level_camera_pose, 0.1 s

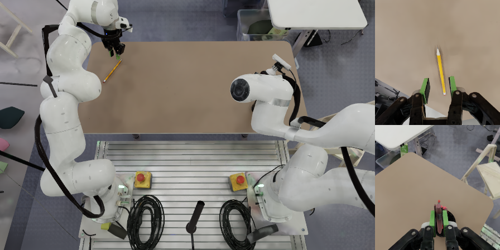R 352 798 536, 58 65 50, 65 0 -76, 9. L -411 973 840, -14 95 -27, 89 -1 -46, 34. Camera 1041, -1 92 40, 100 1 0
R588700384558565550565500424009 L397743460486595473589499454034

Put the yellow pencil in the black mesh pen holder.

R592699382560564548562500422000
